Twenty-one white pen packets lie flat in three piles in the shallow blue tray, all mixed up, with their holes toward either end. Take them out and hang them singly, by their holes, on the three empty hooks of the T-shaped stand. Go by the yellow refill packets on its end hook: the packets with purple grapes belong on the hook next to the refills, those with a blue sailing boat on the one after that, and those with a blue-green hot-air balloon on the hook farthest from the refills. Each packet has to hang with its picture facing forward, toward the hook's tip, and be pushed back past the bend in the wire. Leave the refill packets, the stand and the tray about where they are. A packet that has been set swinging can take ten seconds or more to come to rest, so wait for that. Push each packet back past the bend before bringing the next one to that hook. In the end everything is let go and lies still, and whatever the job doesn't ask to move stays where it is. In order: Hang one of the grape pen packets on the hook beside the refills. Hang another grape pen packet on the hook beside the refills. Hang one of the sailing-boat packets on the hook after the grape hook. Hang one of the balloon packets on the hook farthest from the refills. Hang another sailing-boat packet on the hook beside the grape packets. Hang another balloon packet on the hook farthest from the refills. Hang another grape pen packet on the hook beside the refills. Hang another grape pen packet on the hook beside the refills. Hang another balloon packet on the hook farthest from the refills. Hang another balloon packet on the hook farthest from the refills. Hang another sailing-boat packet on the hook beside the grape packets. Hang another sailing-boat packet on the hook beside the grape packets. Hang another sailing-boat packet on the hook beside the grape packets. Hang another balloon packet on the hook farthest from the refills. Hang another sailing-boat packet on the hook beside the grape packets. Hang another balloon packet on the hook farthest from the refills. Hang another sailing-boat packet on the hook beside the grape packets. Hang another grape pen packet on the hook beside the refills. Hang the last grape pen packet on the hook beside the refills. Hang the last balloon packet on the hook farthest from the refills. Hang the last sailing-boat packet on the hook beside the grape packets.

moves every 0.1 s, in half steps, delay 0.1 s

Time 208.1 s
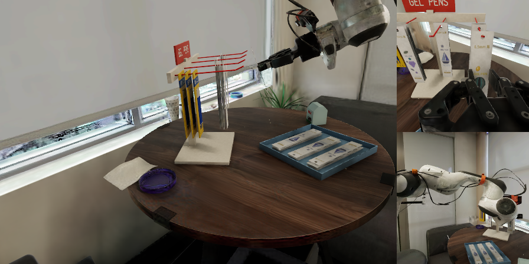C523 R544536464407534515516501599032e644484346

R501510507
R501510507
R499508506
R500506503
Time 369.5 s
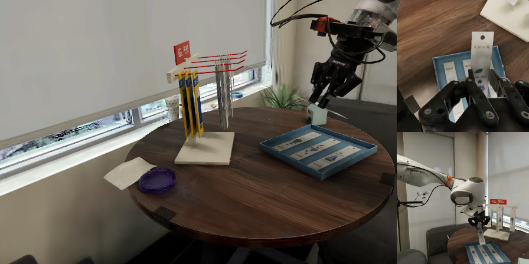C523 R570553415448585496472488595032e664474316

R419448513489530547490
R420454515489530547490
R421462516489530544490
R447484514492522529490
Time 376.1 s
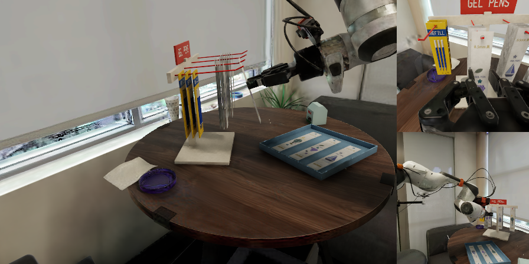C523 R528539423406527519521502598032e653476325

R452504510509496531490
R467498510507496522490
R476498511508496519490
R480496511506496518490
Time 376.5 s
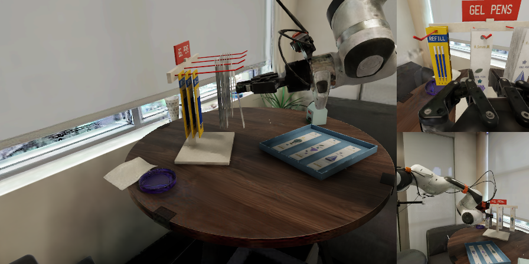C523 R521540423403514520520502598032e648478329

R482496509506496518490
R483496508505496516490
R485496510507496515490
R485496510507498515490
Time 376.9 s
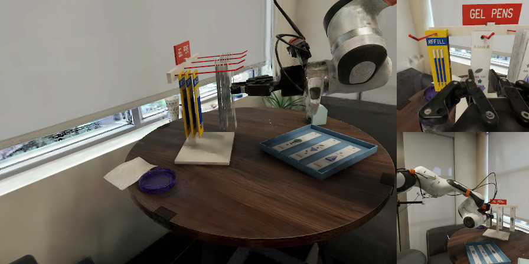C523 R518541424402507520520502598032e645479332

R486496508506498513490
R492496506506498511490
R498496504503496508490
R502496503504496505490
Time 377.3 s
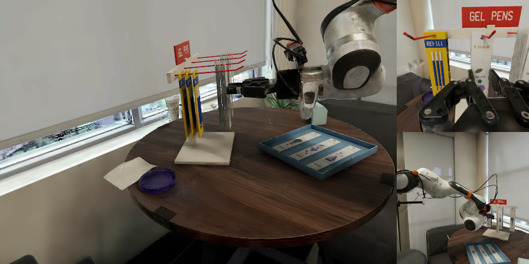C523 R516541425402502520520502598032e643480333

R504496502504496505490
R504496502504496505490
R506496501504496505490
R507496502
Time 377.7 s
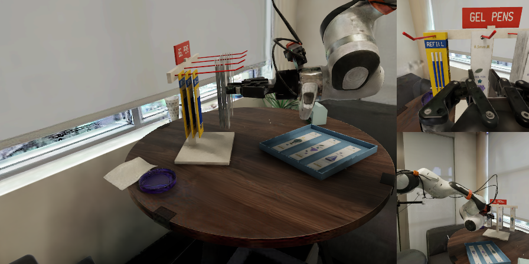C523 R515540425402501519519502598032e643480334

R506498501
R503498498
R502500496
R503500495
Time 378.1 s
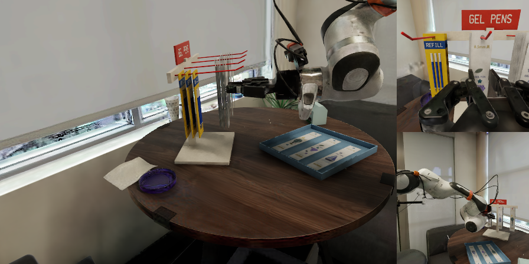C523 R516540426402499519519501598032e642480334

R503500495
R503500495
R503500495500500500515
R503500495500500500515
R533500490500500500515
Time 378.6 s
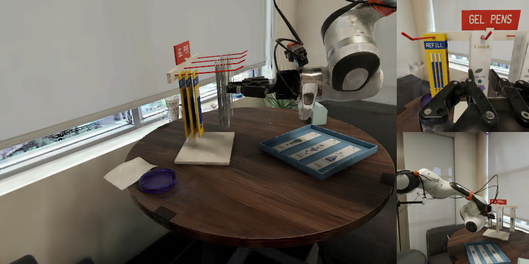C523 R516540426402499519519501598035e643480334

R562500484500500500509
R582504481506492485500
R591502479512484473500
R589502480514478463500
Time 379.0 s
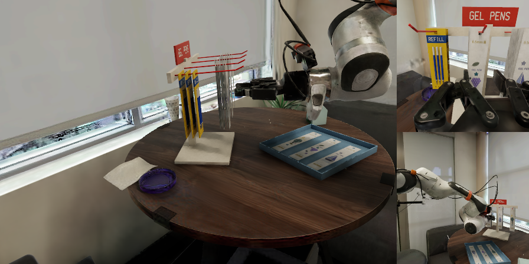C523 R522542425401503516516497599047e646479333

R584502484515476460500
R578512489515476458500
R575518492516478456500
R573522496516478456500
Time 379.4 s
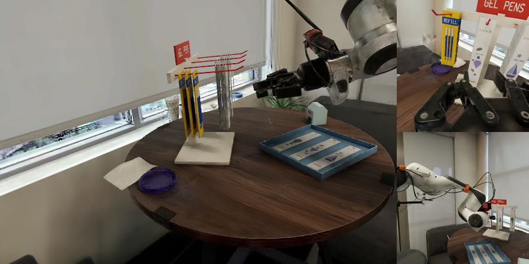C523 R535544423403523503499485599047e652477330

R570522498516478456500
R568522502516478456500
R566518506518476458500
R563516512516476459500
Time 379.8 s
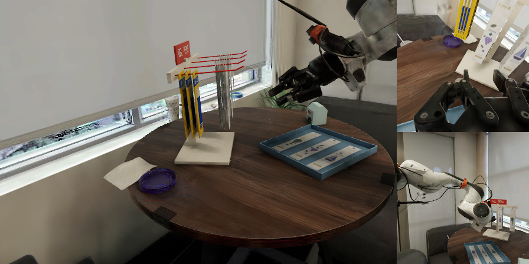C523 R548551421413549492478477595047e656476328

R561516516518476458500
R558516518519478459500
R555518518519478459500
R553518519519478459500
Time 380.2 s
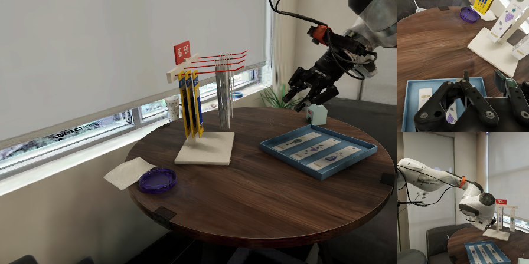C523 R558557421426566486461475589047e657476328

R553520519521476458500
R552522520521476458500
R549524523521476458500
R544528524521478458500
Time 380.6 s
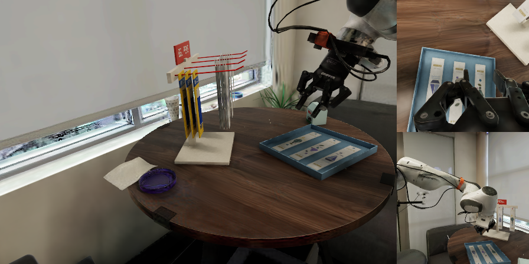C523 R568563421445582484443477579047e657476328

R540530525521476458500
R531534524521476458500
R524538524523476459500
R516544523523476459500
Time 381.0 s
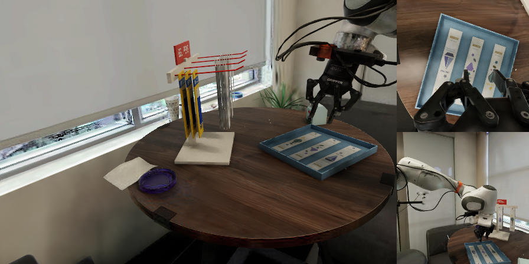C523 R579570422468594487428485568047e656476329

R507544522523476461500
R493530521519482472500
R483526521519484475500
R479522522520484477500
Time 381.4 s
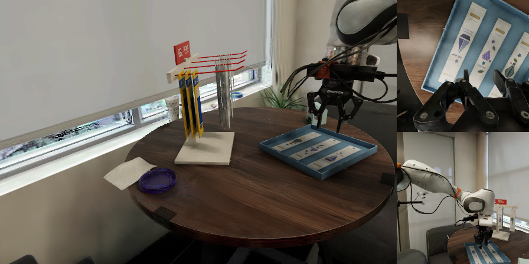C523 R586579422492599492417498556047e653477330

R472512522518488484500
R465502520515446493500
R463494521511408501500
R466488524509414505500
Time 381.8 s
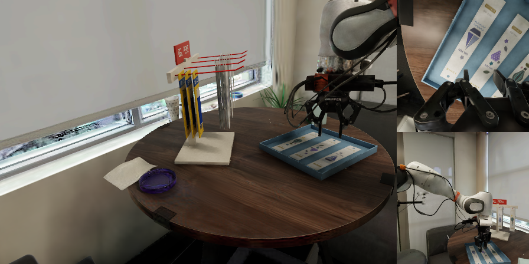C523 R587582422502600495409504542047e651477331

R467486526508396507500
R467486526509382508500
R466486524508402507500
R466488524506390508500
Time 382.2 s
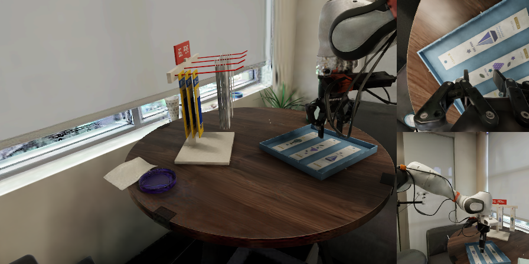C523 R587582422503600496400502492047e651477331

R466488524506378508500
R467488526506400508500
R467488526506388508500
R467486526506378508500
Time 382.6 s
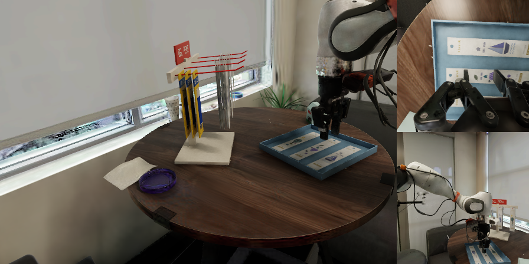C523 R586582422503600496419500442047e651477331

R466486524506400508500
R467486526506388508500
R467486526506378508500
R467486526506400508500
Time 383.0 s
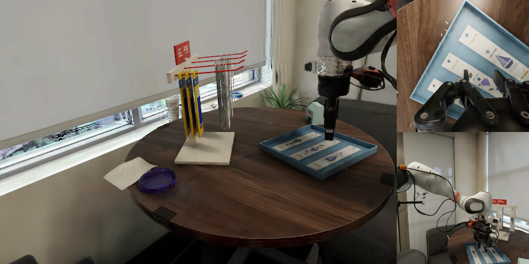C523 R586582422503600496462498408047e651477331

R467486526506388508500
R466486524506378508500
R467486523506400508500
R467496523508430507500
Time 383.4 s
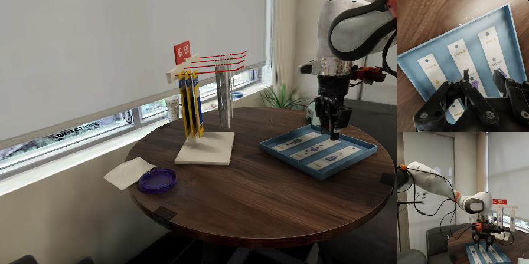C523 R586582422503600497517496402047e651477332

R469502525508456507500
R469508525508470507500
R467510526508476507500
R467512526509480508500
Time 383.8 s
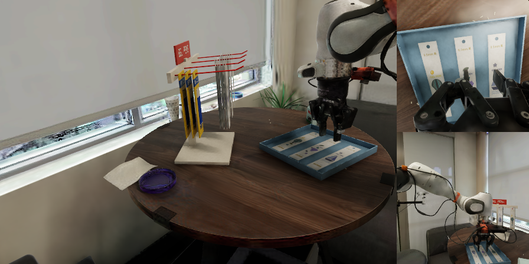C523 R586583422503600496540495408047e650478332

R466512524509480508500
R466510524509482508500
R466504522510488510500
R466498522510492510500
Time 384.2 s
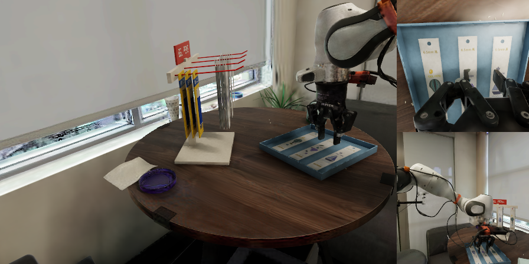C523 R586586422504600496547494412047e649478333

R468494520510494510500
R469492519510496510500
R469492519509496508500
R469492519509496508500
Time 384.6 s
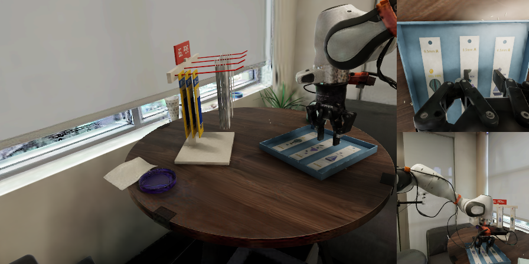C523 R586587423503600496548495413047e649478334

R474494515508496507500
R482496512505498506500
R491498507
R495500504
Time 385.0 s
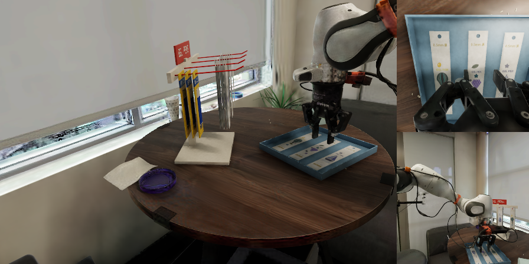C523 R583586425500600500550500413047e649478334

hold
hold
hold
hold
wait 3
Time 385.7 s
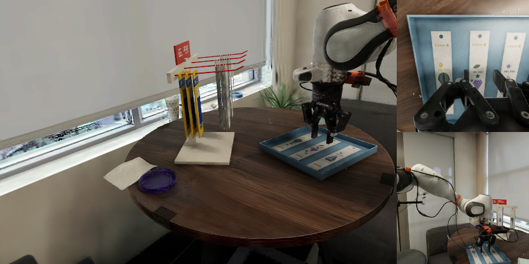C523 R582586425500600500550500413047e649479334

hold
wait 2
R501506502
R501514502
R501520502
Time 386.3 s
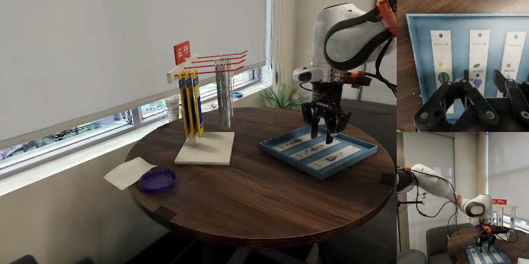C523 R582586425499600500550500413047e648479334

R501524502
R503524500
R503524500
R504520499
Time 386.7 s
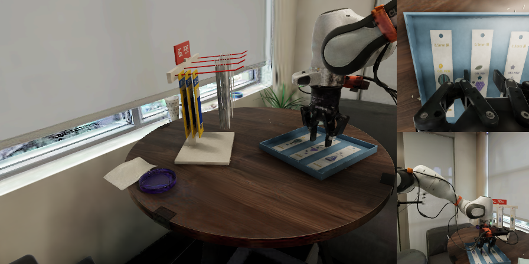C523 R582589425500600500550500413047e647479335

R504514499
R506508498
R506502498
R506502498
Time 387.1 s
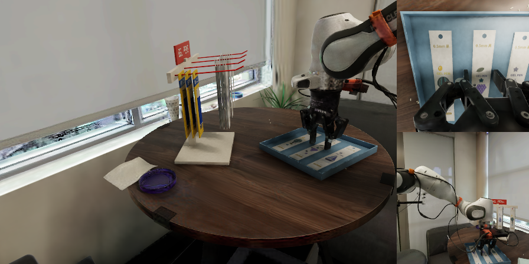C523 R582591426500600500550500413047e647480336

R505502496
R505502496
R505500496
R503500498
R503498498
R503496498
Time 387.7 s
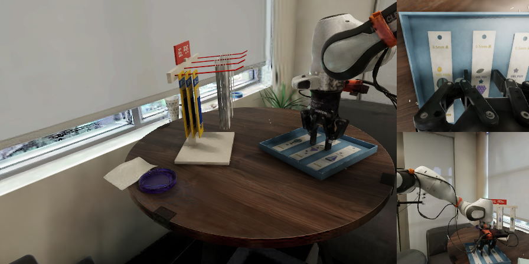C523 R582591426500600500550500413047e647480336

R503496498
R502496499
R502496499
hold
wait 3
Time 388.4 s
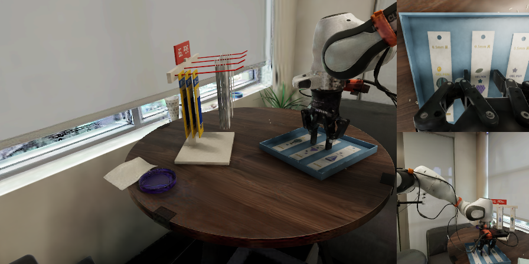C523 R582591425499600500550500413047e647479335

hold
R500500500500500500460
R500500500500500500460
R500500500500500500460
R500500500500500500465
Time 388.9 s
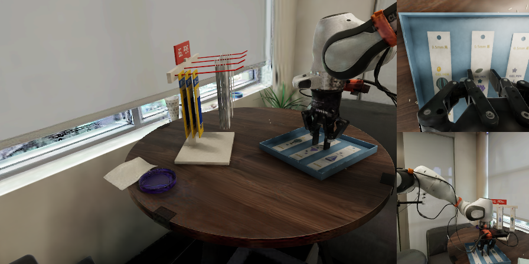C523 R582591425499600500550500413034e647479335

R500500500500500500468
R500500500500500500468
R500470500500500500468
R500440500
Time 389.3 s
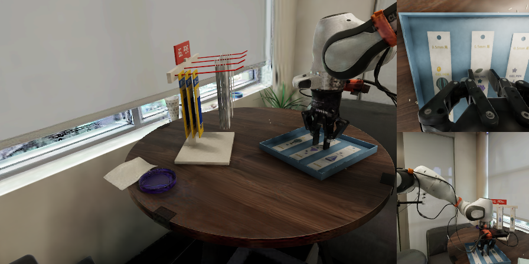C523 R582591425499600500550500413032e648479335

R500420500500516500490
R502410499499532498490
R503432498498578497490
R500460497495612497490
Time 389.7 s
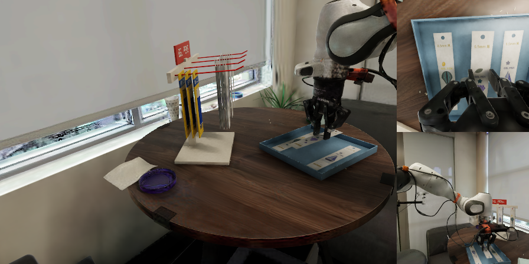C523 R582582426497600502542503409032e650478332

R500484497495598497490
R499496498493610495490
R499498498493622495490
R499498498493600495490
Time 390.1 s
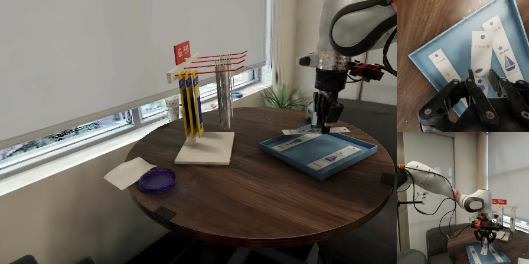C523 R583578426497600502491502400032e652477331

R496498498493612495490
R496498498493622495490
R496498498493602495490
R496498498493612495490
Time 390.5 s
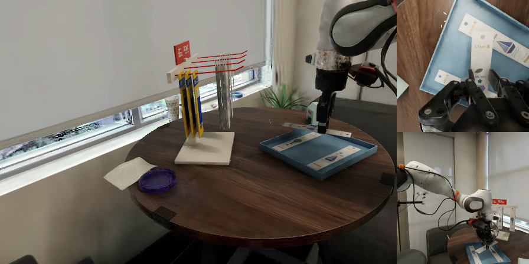C523 R583578426497600502439500421032e652477331

R496498498493624495490
R496498498493602495490
R496498498493612495490
R496498498493622495490
